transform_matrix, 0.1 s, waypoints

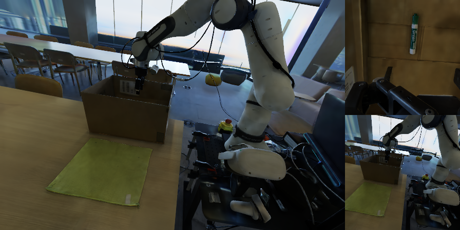R 616 -253 223, 4 2 -100, -9 100 1, 88. Camera 342 579 585, 4 -86 -50, -98 -13 14
matrix: -0.995 -0.095 0.037 0.616 -0.094 0.995 0.017 -0.253 -0.038 0.014 -0.999 0.223; gripper: 0.088

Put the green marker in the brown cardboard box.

matrix: -0.997 -0.072 -0.008 0.600 -0.072 0.997 -0.003 -0.248 0.008 -0.003 -1.000 0.295
